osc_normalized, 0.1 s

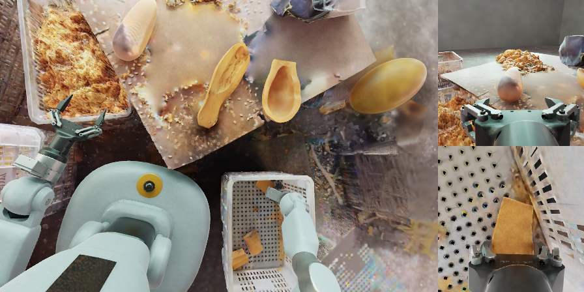R 292 -561 30, 10 -3 -99, 98 -16 11, 71. L 423 212 446, 96 -13 -25, -13 -99 1, 102. Camera 344 -112 1162, 7 -12 -99, 26 -96 14

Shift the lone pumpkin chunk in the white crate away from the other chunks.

[0.002, -0.001, 0.001, 0.000, 0.000, 0.000, -0.65, 0.000, 0.000, 0.000, 0.000, 0.000, 0.000, -1.00]
